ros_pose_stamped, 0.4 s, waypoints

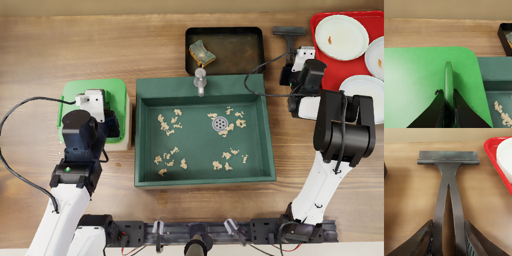R 533 -334 29, 87 -8 -49, -9 -100 2, 32. L 328 240 177, 86 -1 -51, 1 -100 4, 9. Camera 30 4 900, 31 1 -95, -2 -100 -1
right_pose: {position: {x: 0.5335, y: -0.3339, z: 0.0295}, orientation: {x: 0.863, y: -0.034, z: 0.503, w: 0.029}}
right_gripper: {position: 0.0317}
left_pose: {position: {x: 0.3275, y: 0.2400, z: 0.1772}, orientation: {x: 0.870, y: 0.015, z: 0.492, w: 0.013}}
left_gripper: {position: 0.0089}

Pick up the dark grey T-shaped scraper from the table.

right_pose: {position: {x: 0.4680, y: -0.3308, z: 0.1521}, orientation: {x: 0.865, y: 0.060, z: 0.499, w: 0.000}}
right_gripper: {position: 0.0000}
left_pose: {position: {x: 0.3302, y: 0.2556, z: 0.2284}, orientation: {x: 0.845, y: 0.117, z: 0.490, w: 0.182}}
left_gripper: {position: 0.0000}
